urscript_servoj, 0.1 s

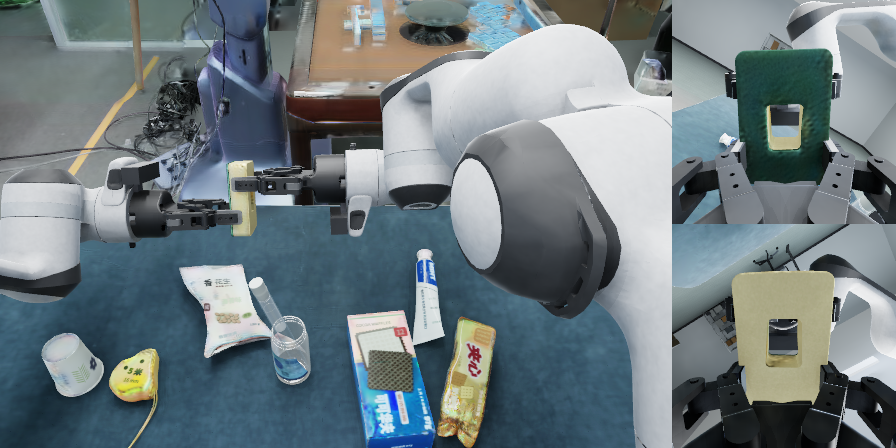R joints 9 39 2 -96 96 98 29, 635 120 261, -2 100 0, -87 -2 50, 56. L joints 42 45 -34 -103 -63 98 62, 610 135 218, 1 -100 -1, -86 -1 51, 58. Camera 9 -23 747, 73 0 -68, 0 -100 -1
servoj([0.1608, 0.6848, 0.0335, -1.6829, 1.6797, 1.7040, 0.5049]) # right
rq_move(88) # right
servoj([0.7334, 0.7873, -0.5960, -1.7930, -1.0922, 1.7054, 1.0819]) # left
rq_move(81) # left

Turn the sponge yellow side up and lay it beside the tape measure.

servoj([0.1638, 0.6838, 0.0324, -1.6829, 1.6808, 1.7037, 0.5054]) # right
rq_move(208) # right
servoj([0.7342, 0.7922, -0.5962, -1.7919, -1.0951, 1.7009, 1.0847]) # left
rq_move(0) # left
